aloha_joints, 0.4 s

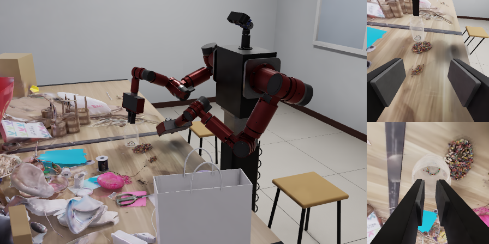R joints 163 -105 63 43 21 -104 11, 544 -273 144, 15 3 -99, -35 94 -2, 15. L joints -112 -100 134 -101 -36 74 27, 433 23 172, 14 -81 -57, -98 -18 0, 59. Camera 938 1681 857, -32 -88 -34, -94 34 0
[-1.947, -1.744, 2.330, -1.759, -0.620, 1.285, 0.475, 0.75, 2.842, -1.829, 1.096, 0.747, 0.359, -1.822, 0.188, 0.19]

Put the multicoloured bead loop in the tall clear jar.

[-1.947, -1.744, 2.330, -1.759, -0.620, 1.285, 0.475, 0.75, 2.847, -1.820, 1.103, 0.858, 0.351, -1.894, 0.211, 0.58]
